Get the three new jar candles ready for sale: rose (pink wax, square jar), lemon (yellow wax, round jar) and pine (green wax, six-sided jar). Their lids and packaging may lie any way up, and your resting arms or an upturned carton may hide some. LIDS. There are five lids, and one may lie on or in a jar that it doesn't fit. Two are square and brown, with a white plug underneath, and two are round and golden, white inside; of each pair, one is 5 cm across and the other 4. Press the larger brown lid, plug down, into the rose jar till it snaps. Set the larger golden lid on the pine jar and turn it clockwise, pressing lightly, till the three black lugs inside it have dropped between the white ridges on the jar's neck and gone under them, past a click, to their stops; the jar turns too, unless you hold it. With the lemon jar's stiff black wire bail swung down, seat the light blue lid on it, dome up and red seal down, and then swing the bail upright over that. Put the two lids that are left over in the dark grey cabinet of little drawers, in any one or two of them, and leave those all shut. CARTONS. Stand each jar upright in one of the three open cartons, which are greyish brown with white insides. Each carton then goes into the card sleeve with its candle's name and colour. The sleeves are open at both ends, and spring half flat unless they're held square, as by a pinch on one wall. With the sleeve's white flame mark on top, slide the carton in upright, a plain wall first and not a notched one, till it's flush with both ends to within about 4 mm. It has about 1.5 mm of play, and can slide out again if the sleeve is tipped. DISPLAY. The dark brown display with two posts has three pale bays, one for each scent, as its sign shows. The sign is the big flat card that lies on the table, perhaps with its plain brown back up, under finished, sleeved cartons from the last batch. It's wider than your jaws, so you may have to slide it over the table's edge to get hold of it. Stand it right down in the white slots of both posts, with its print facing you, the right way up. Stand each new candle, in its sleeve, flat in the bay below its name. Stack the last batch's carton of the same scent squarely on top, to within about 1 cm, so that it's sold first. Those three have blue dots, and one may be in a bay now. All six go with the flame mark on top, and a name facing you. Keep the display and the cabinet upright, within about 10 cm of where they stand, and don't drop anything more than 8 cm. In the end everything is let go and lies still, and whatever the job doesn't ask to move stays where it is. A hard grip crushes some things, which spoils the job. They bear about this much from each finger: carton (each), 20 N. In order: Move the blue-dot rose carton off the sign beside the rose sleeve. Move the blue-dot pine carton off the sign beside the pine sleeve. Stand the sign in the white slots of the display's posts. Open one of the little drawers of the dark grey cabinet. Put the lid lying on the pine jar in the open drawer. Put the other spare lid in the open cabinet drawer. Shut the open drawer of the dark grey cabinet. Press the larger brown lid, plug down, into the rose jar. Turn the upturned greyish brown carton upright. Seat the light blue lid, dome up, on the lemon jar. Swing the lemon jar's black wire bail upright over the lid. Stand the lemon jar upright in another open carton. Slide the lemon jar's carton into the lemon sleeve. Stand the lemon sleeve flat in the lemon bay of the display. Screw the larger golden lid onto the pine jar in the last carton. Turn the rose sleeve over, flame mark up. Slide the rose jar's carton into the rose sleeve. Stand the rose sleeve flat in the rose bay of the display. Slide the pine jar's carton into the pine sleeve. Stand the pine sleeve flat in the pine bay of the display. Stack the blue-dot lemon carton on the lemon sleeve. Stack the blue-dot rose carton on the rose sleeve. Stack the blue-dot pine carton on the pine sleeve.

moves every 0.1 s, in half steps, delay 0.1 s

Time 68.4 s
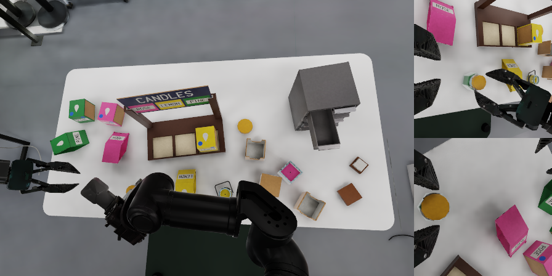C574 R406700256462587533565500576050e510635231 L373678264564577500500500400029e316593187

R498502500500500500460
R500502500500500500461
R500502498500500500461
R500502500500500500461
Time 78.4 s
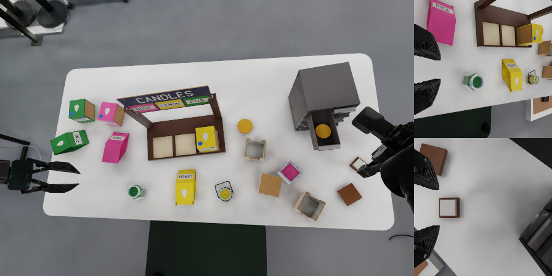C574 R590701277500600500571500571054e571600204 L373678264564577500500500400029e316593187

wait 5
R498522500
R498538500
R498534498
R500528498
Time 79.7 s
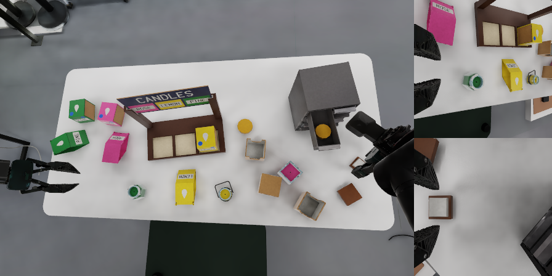C574 R590710277500600500570500571054e568604207 L373678264564577500500500400029e316593187

R500514500
R500516500
R502516498
R500514498
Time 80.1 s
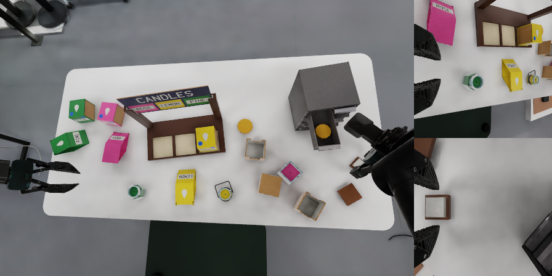C574 R590713277500600500570500571054e568605208 L373678264564577500500500400029e316593187

R500506498500500500460
R500502500500500500460
R500500500500500500460
R500500500500500500462
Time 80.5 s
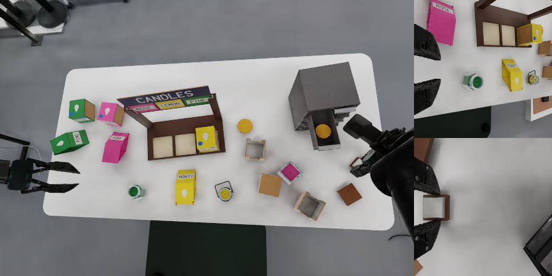C574 R590714277500600500570500571039e567606208 L373678264564577500500500400029e316593187

R500500500500500500462
R500500500500500500462
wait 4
R500484500
R500468500
R504440502
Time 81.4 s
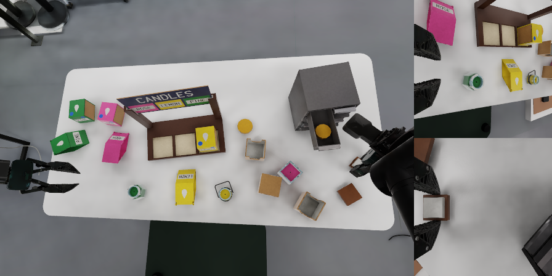C574 R589712277500600499570501572039e568605208 L373678264564577500500500400029e316593187

R502422502
R497394506502496498490
R491378509502490498490
R489368513504490500490
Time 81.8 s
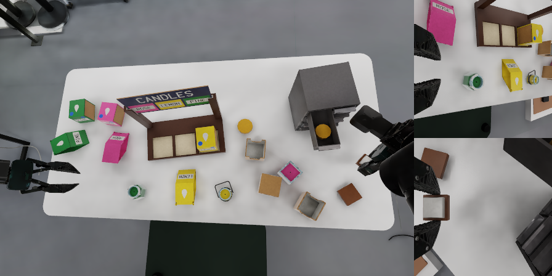C574 R588695277500600499568501573039e571598204 L373678264564577500500500400029e316593187

R489368513502490500490
R485374515502488500490
R478380518504484500490
R456408526504470500490
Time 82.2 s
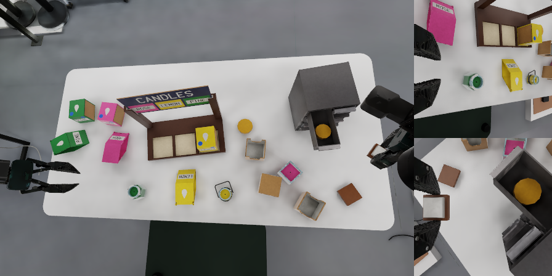C574 R585670279500600499561501579039e574591200 L373678264564577500500500400029e316593187

R439430538502456500490
R410466549500438500490
R393488560502426500490
R396504552500430500490e478514544
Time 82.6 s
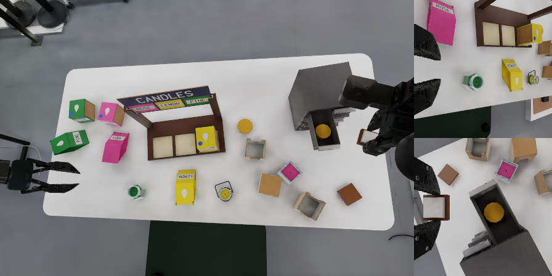C574 R571659287500600500529500596039e573588203 L373678264564577500500500400029e316593187

R412510544500442500490e476516544
R439518532500460502490
R462518522500474500490
R487512509500490500490
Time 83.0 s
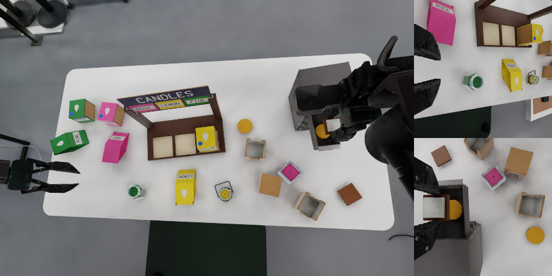C574 R555661295500600500492500600039e569590210 L373678264564577500500500400029e316593187

R494506503
hold
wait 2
R502518500
R502534502
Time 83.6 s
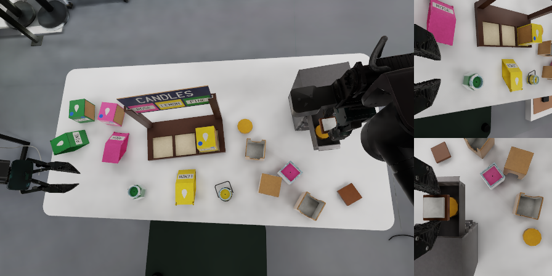C574 R554662296500600500489500599039e568591211 L373678264564577500500500400029e316593187

R502528498
R498520498
R498520500
R500524498
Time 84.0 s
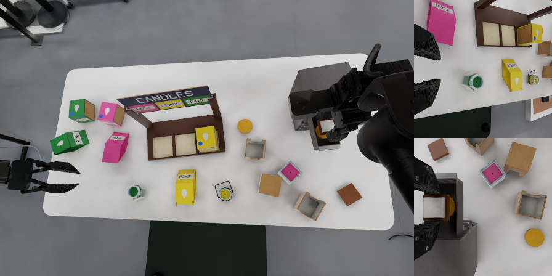C574 R554667296500600500490500599039e568592212 L373678264564577500500500400029e316593187

R502522498
R500518500
R500516500
R500516500
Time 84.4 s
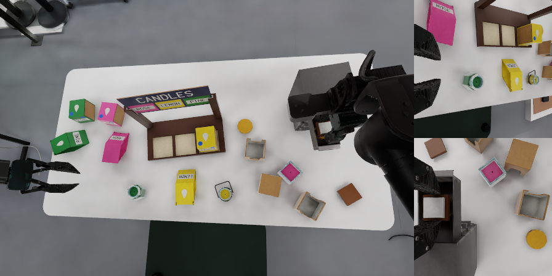C574 R554671296500600500490500599039e568593212 L373678264564577500500500400029e316593187

R500516500
R498514498
R500508498
hold
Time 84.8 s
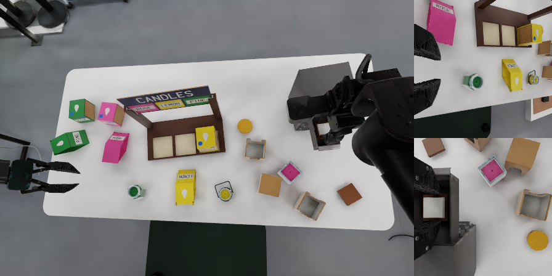C574 R554674296500600500490500599039e567594212 L373678264564577500500500400029e316593187

hold
hold
R500500500500500500514
R500500500500500500508
R500500500500500500507
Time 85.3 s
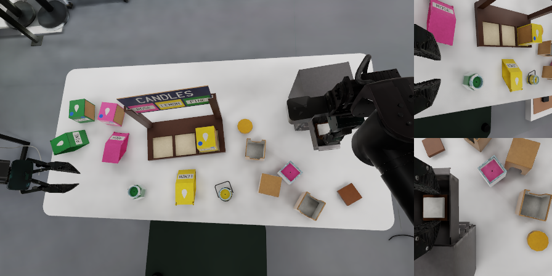C574 R554674296500600500490500599042e567594212 L373678264564577500500500400030e316593187

hold
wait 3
R500478500
R500456500
R500428502504500500466
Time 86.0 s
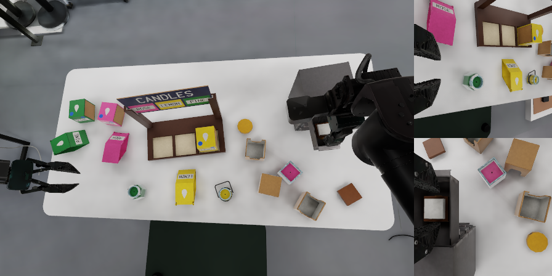C574 R554672296500600499489501599046e568593211 L373678264564577500500500400030e316593187

R504416498506502499466
R509454471530502503474
R515496444553500505490
R523518407555500505500
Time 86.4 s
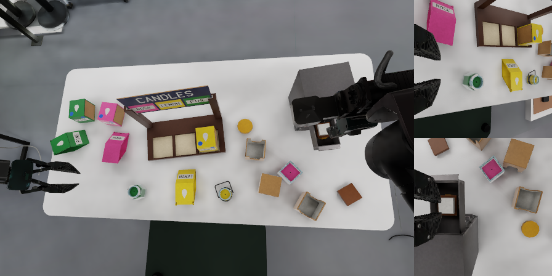C574 R554661294499599516489484598014e572590200 L373678264564577500500500400030e316593187

R517514404557500507500
R516532418545502506500
R514556432530502503500
R506558455516500502500
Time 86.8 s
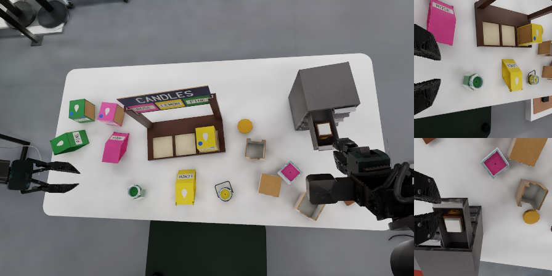C574 R557665280495585552491448585013e579586166 L373678264564577500500500400030e316593187

R503552468508502501500
R501526486
R501512490
R504500500
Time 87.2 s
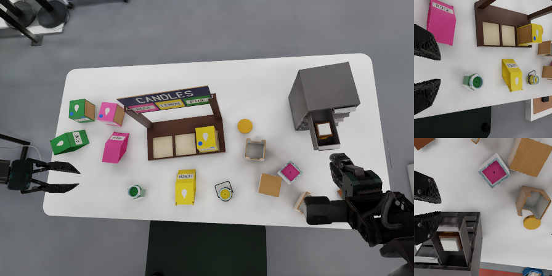C574 R557673275494582557492442581013e578586160 L373678264564577500500500400030e316593187

R504498500
R504498500
R504500500
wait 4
R499500512
R498500524
R493498533
R493498537
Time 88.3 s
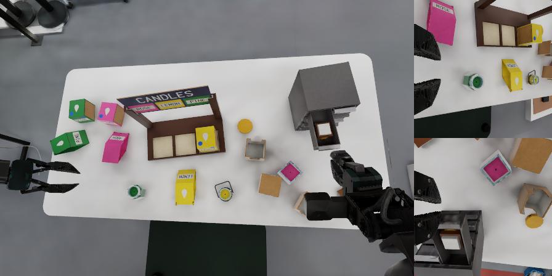C574 R558673278495582557492443581013e578586163 L373678264564577500500500400030e316593187

R492498545
R493498553
R491496555
R491496555
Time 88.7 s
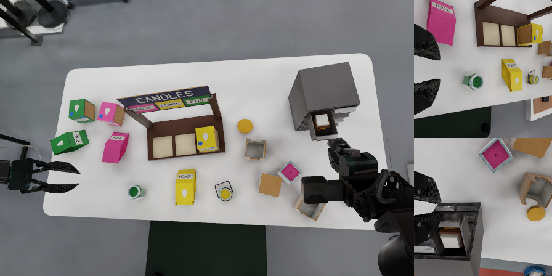C574 R557673286495582557492443582013e579588170 L373678264564577500500500400030e316593187

R491496553
R492496547
R493498537
R495498531
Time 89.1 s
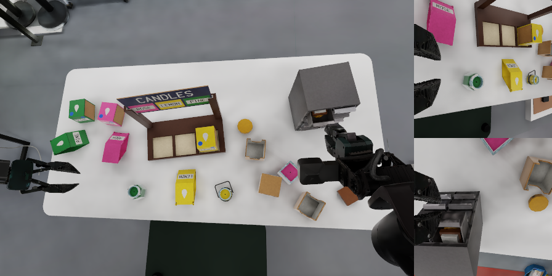C574 R556673295495582557492443581013e579590179 L373678264564577500500500400030e316593187

R494498525
R494496521
R494496519
R494498519
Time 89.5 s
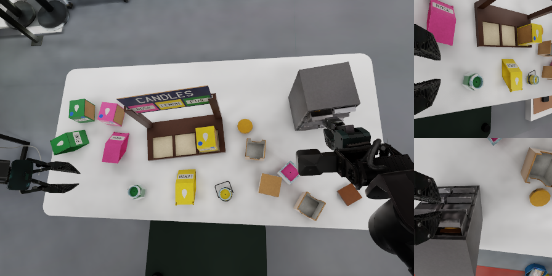C574 R556673299495582557492443581013e578591183 L373678264564577500500500400030e316593187

R494498521
R496498518
R495496513
R495496507
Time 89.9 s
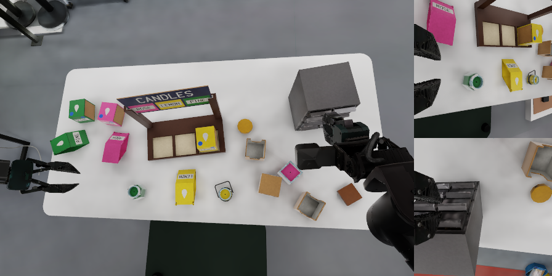C574 R556673302495582557492443582013e578592185 L373678264564577500500500400030e316593187

R494496505
R494496505
R494496505
R494496505
R496496504
R498498502
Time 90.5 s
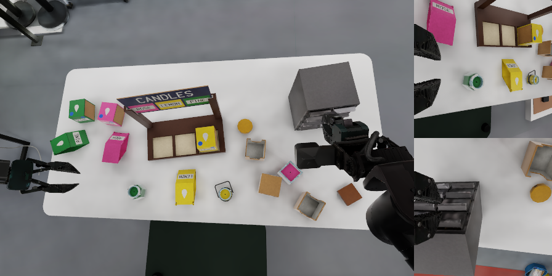C574 R555673302495582557492443582012e578592185 L373678264564577500500500400030e316593187

hold
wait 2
R502500482
R504500461
R514508430494498499540
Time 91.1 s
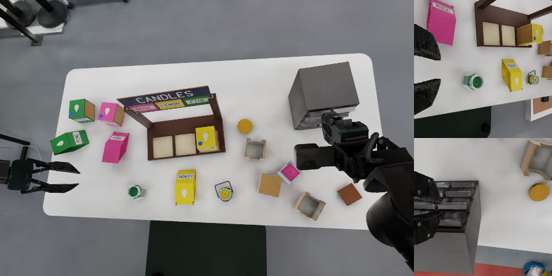C574 R555672301494581558491441581012e578591184 L373678264564577500500500400030e316593187

R520518410490496497540
R537544402477490492540
R551566403465482487529
R564572408460480486518
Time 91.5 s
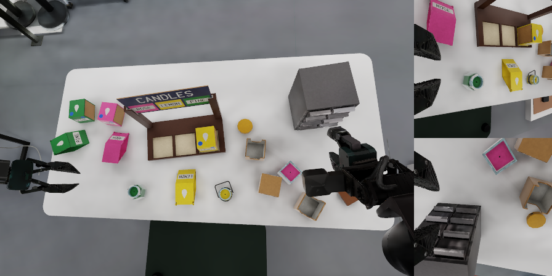C574 R559676285494587549483451585055e579589174 L373678264564577500500500400030e316593187

R566572409460480486509
R564574408459478488500
R560574408459476488500
R557566418463480489500
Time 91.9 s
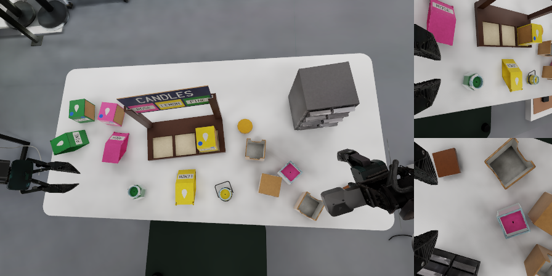C574 R570690268497597523464478591068e579590176 L373678264564577500500500400030e316593187

R549558427465482493500
R535544446476486496500
R527532461484492496500
R514518475490496497500
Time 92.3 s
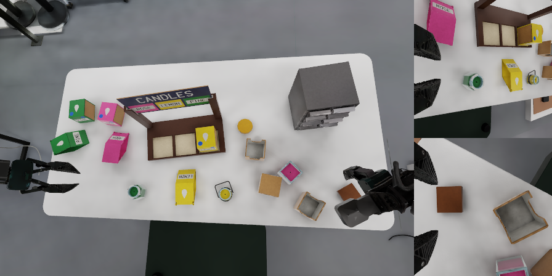C574 R578699257499600503452497588068e578592181 L373678264564577500500500400030e316593187

R505508486
R503504492
R503504492
R501504492
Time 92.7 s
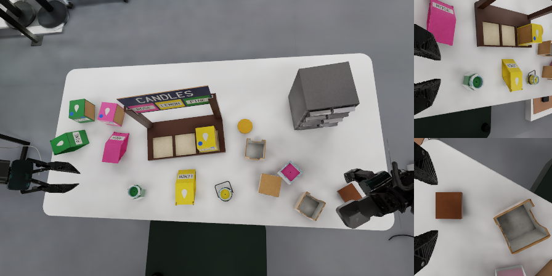C574 R579700255500600501451499587068e578593182 L373678264564577500500500400030e316593187

R501504492
R501504494
R502504496
hold
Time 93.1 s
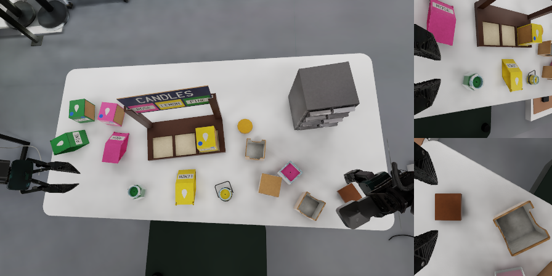C574 R580701254500600500451500587068e578593182 L373678264564577500500500400030e316593187

hold
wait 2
R498520500
R498536500
R500534496
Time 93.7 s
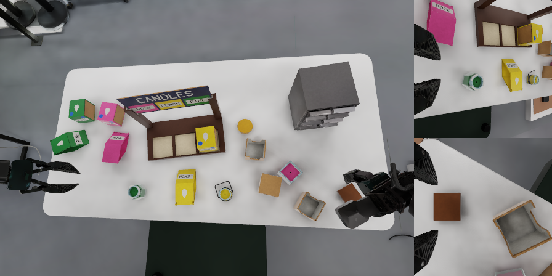C574 R580702255500600500451500587068e578593183 L373678264564577500500500400030e316593187

R502526496
R502524500
R500522500
R500516500
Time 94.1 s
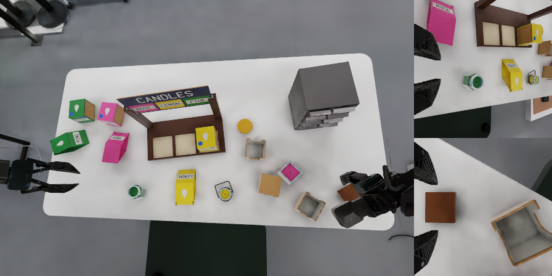C574 R579708254500600500451500587068e577595185 L373678264564577500500500400030e316593187

R502514500
R502514500
R502514500
R502516500
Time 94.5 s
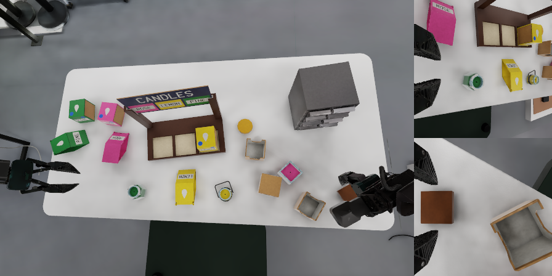C574 R579711254500600500451500587068e577596187 L373678264564577500500500400030e316593187

R502512500
R500506500500502500460
R500502500500502500460
R500500500500500500460
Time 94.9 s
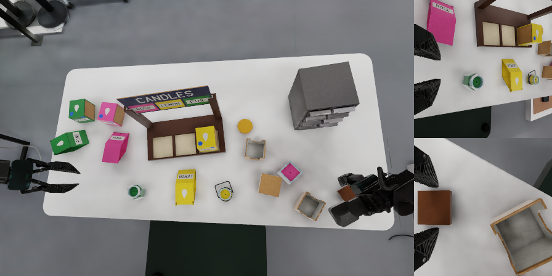C574 R579713254500600500452500588056e577597188 L373678264564577500500500400030e316593187

R500500500500500500460
R500500500500500500460
R500500500500500500460
hold
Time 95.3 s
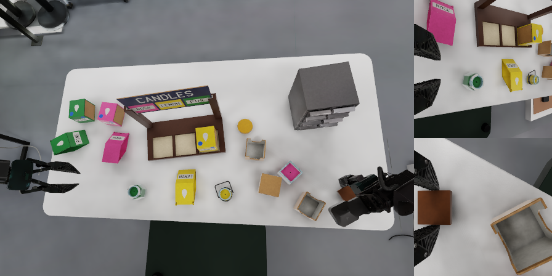C574 R579713254500600500452500588051e577597187 L373678264564577500500500400030e316593187

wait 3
R500484500
R500468500
R496440504
R493420507
R475400516504496500490
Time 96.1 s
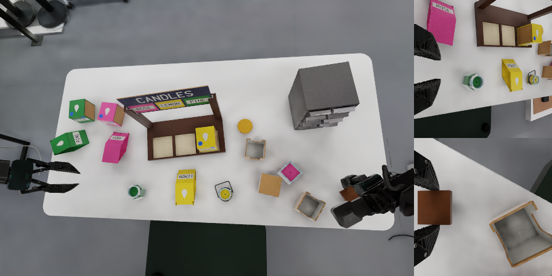C574 R579708253500600499452501588051e578595185 L373678264564577500500500400030e316593187

R462388524504494500490
R431412537504490502490
R414440544504486502490
R388472547502482502490
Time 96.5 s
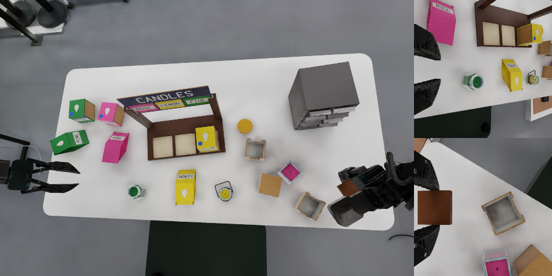C574 R572689257501600499449501586051e579591180 L373678264564577500500500400030e316593187

R378488552502482502490
R372496550500480502490
R374492550500480500490
R405498537502486500490
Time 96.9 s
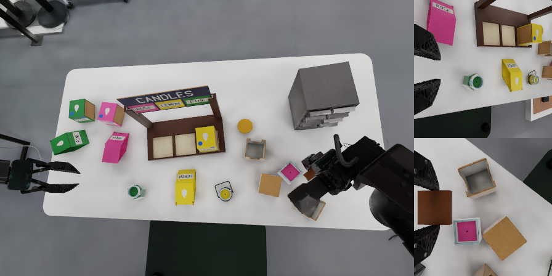C574 R546686267500600499438501578051e576594191 L373678264564577500500500400030e316593187

R436504524502490502490e485524534
R475510510e493522513
R490514503
R502510500
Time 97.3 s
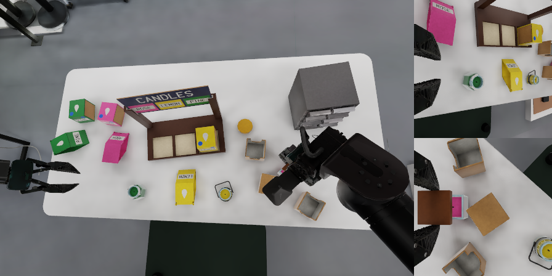C574 R535687271500600500433500574051e574597199 L373678264564577500500500400030e316593187

hold
hold
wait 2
R498514502
R498530500
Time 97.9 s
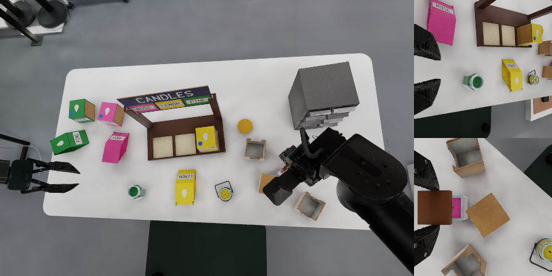C574 R535688271500600500433500574051e573598199 L373678264564577500500500400030e316593187

R500540496
R502538496
R502532498
R502518498
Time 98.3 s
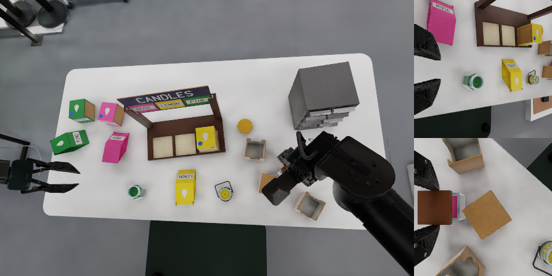C574 R535695271500600500433499574051e573600200 L373678264564577500500500400030e316593187

R502516498
R500516500
R500518498
R502516500
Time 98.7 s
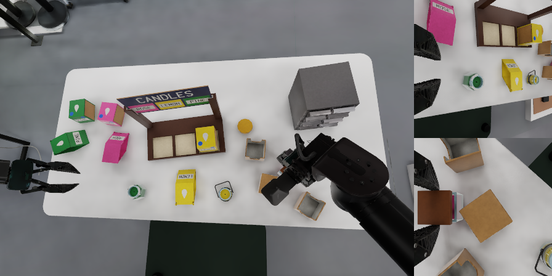C574 R535698271500600500433500574051e572601201 L373678264564577500500500400030e316593187

R502514500
R502512500
R500510498
R500510498
